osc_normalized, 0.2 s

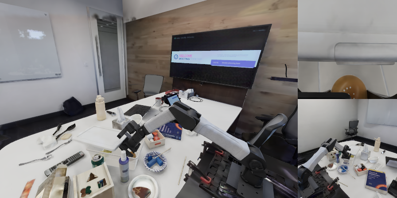R 564 148 43, 52 22 -83, 37 -93 -1, 68. Camera 87 534 648, 62 -71 -34, -75 -66 3

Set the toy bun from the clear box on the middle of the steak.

[-0.034, -0.006, 0.144, 0.001, 0.005, 0.000, 0.27]
